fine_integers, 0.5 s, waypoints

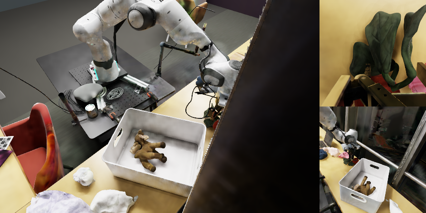R 659 327 44, 0 0 -100, 15 99 0, 71. Camera 964 -311 827, -53 41 -74, 61 79 0
65938,32695,4360,2421,31322,52,7053

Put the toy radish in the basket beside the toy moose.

65634,32608,4461,2442,31347,-18,6984
